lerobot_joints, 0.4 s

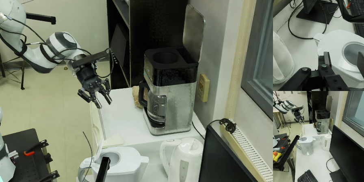R joints 23 -13 -5 -148 -67 108 -43, 439 -69 282, 23 -83 -51, -97 -24 -5, 40. Camera 130 -1089 1005, 34 78 -53, 92 -40 0
{"j1.pos": 23.2, "j2.pos": -12.8, "j3.pos": -4.7, "j4.pos": -148.1, "j5.pos": -66.9, "j6.pos": 108.5, "j7.pos": -43.0, "grip.pos": 46}

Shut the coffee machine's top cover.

{"j1.pos": 25.7, "j2.pos": -8.1, "j3.pos": -1.5, "j4.pos": -140.8, "j5.pos": -67.9, "j6.pos": 102.8, "j7.pos": -47.3, "grip.pos": 53}
